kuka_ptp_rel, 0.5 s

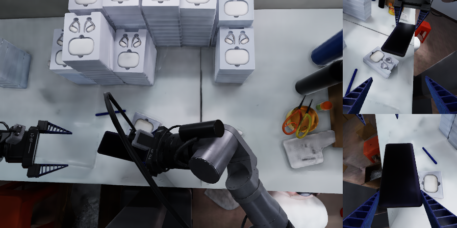R joints -24 -54 15 -117 -97 77 -120, 287 -91 246, -5 77 -64, 92 -21 -32, 78. L joints -12 53 1 -108 110 83 138, 289 142 270, -3 -87 -49, -93 -16 34, 103. Camera 328 -237 868, 12 9 -99, 2 -100 -9

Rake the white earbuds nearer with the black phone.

R: PTP_REL {A1 -4.63, A2 5.00, A3 1.37, A4 8.84, A5 -7.35, A6 5.34, A7 -9.02}
R: GRIP(37.0)
L: PTP_REL {A1 -6.99, A2 -2.47, A3 -5.21, A4 5.54, A5 1.38, A6 4.87, A7 2.68}
